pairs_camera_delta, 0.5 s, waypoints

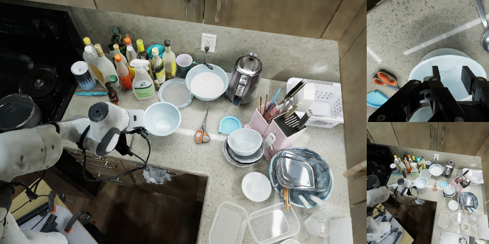R -174 36 1179, 27 21 94, -75 -56 34, 36. Camera 1223, -1 -46 -89

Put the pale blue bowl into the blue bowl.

position x=+210 y=+28 z=-41 rotation rx=+3.3 ry=+20.5 rz=+29.8 grip=+1
